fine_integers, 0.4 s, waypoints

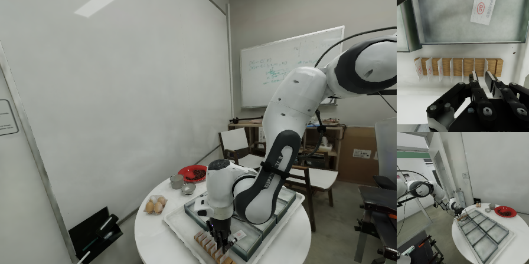R 625 165 66, 4 1 -100, -96 29 -3, 21. Camera 400 572 628, 55 -80 -24, -83 -55 -9
62530,16493,6632,-18484,24983,-274,2135

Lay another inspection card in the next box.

61074,16508,5511,-18625,24861,-226,2095
